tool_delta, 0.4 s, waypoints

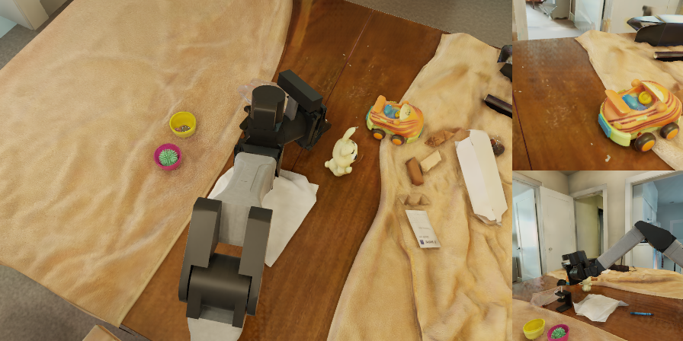R 144 685 477, 79 24 56, 59 -11 -80, 16. Camera 752, 0 88 47, 100 0 0

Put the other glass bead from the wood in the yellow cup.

R570493479515502507497
